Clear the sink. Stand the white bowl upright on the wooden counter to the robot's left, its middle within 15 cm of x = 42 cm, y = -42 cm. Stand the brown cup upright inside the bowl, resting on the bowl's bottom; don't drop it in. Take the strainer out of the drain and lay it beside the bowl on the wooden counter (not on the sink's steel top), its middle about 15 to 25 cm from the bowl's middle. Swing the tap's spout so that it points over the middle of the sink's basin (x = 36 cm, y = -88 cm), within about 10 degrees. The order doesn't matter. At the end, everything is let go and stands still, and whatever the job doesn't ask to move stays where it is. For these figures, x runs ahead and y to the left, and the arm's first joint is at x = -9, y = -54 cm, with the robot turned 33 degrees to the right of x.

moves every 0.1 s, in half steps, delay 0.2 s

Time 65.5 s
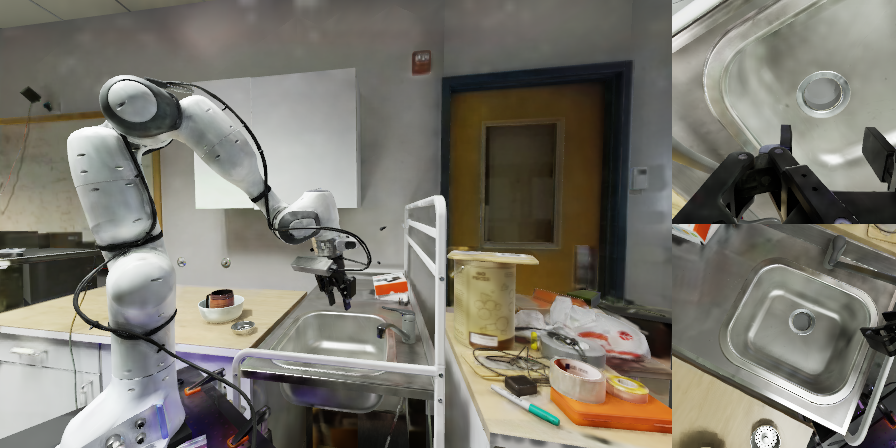C501 R506569449517597519424501565056e404449389

R591506471497496507500
R600504468497496507500
R583508472499496506500
R589512472499496506500
R591516471499496508500
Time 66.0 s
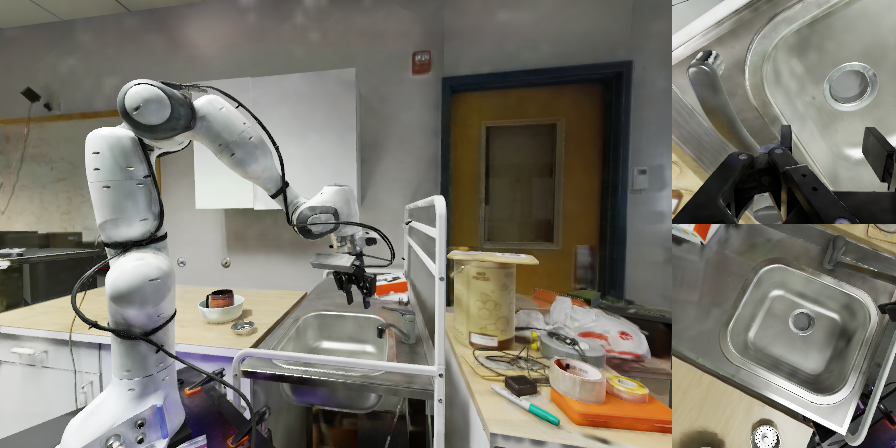C501 R520566444518597518424502565056e411450393

R600516470499496508500
R597542476497496507500
R589566486497496507500
R568572495497496507500
R553578502499496506500
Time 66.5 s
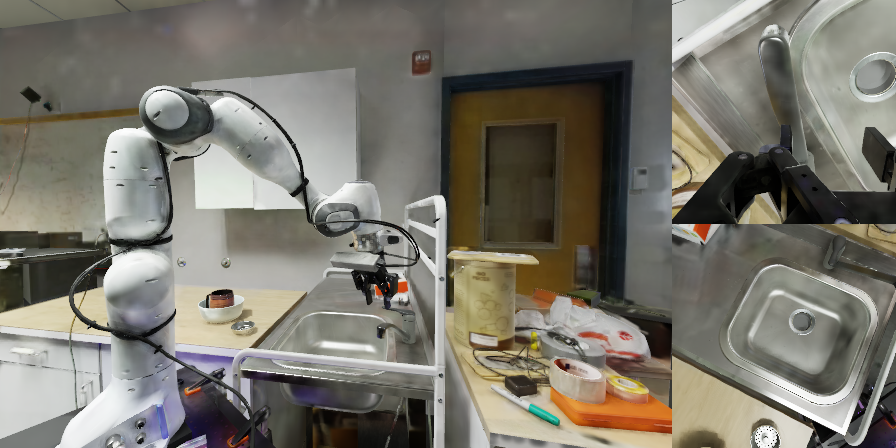C501 R533566439517597518424502565056e420452397

R547572503499496504500
R543566501
R539558502
R535550501
R533546501
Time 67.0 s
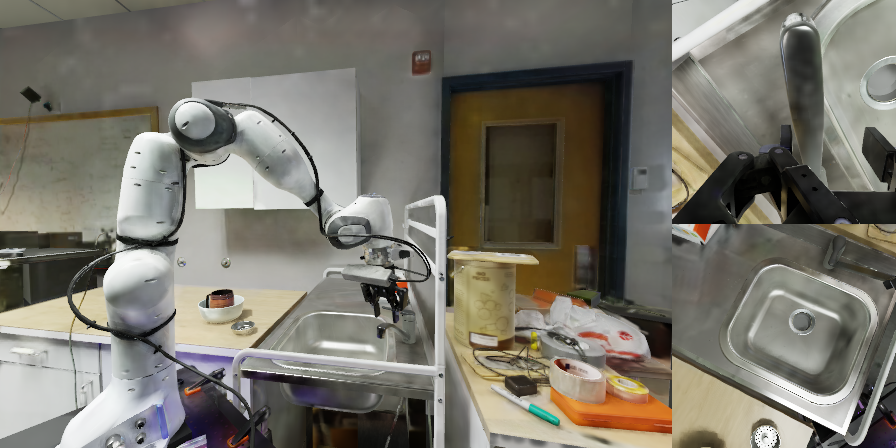C501 R538575440514598516424500565056e429455402

R532542499
R532542499
R530542499
R530542499
R528538498
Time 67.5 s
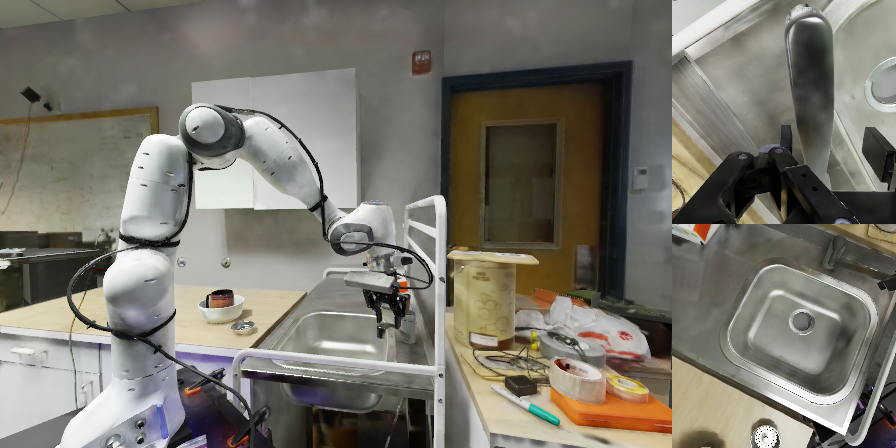C501 R540579440514598516424500565056e432457405

R528532496
R526528496
R524524496
R524524496
R523524494
